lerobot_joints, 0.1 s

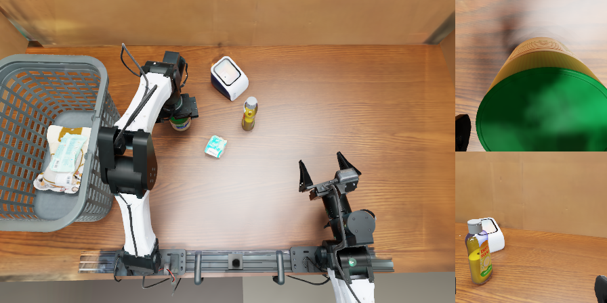R joints 3 0 0 -2 -8 -1, 242 -212 199, 98 20 0, 20 -98 1, 98. L joints -9 127 107 -69 -2 -20, 430 184 72, 1 3 -100, 17 -98 -3, 87. Camera 29 34 896, 33 -1 -95, -2 -100 0
{"right_j1.pos": 2.9, "right_j2.pos": 0.0, "right_j3.pos": 0.5, "right_j4.pos": -1.9, "right_j5.pos": -8.4, "right_j6.pos": -0.7, "right_grip.pos": 100, "left_j1.pos": -8.5, "left_j2.pos": 127.4, "left_j3.pos": 106.5, "left_j4.pos": -69.1, "left_j5.pos": -2.0, "left_j6.pos": -19.6, "left_grip.pos": 89}

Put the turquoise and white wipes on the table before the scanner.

{"right_j1.pos": 2.9, "right_j2.pos": 0.0, "right_j3.pos": 0.5, "right_j4.pos": -1.9, "right_j5.pos": -8.4, "right_j6.pos": -0.7, "right_grip.pos": 100, "left_j1.pos": -7.6, "left_j2.pos": 123.1, "left_j3.pos": 117.7, "left_j4.pos": -78.2, "left_j5.pos": -1.5, "left_j6.pos": -16.7, "left_grip.pos": 90}
